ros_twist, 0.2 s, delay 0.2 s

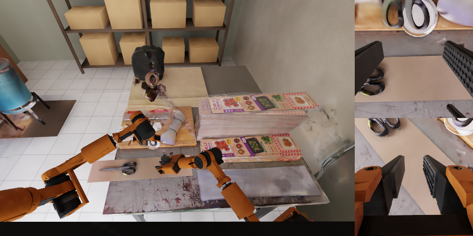R 457 90 93, 35 52 -78, 82 -57 -1, 24. L 573 155 121, 30 2 -96, 4 -100 -1, 70. Base. Camera 57 2 882, 68 0 -74, 0 -100 0

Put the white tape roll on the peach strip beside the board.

right_twist: {linear: {x: 0.000, y: 0.000, z: 0.000}, angular: {x: 0.00, y: 0.00, z: 0.00}}
right_gripper: {position: 0.026}
left_twist: {linear: {x: 0.000, y: 0.000, z: 0.000}, angular: {x: 0.00, y: 0.00, z: 0.00}}
left_gripper: {position: 0.073}
cmd_vel: {linear: {x: 0.047, y: 0.010}, angular: {z: 0.00}}
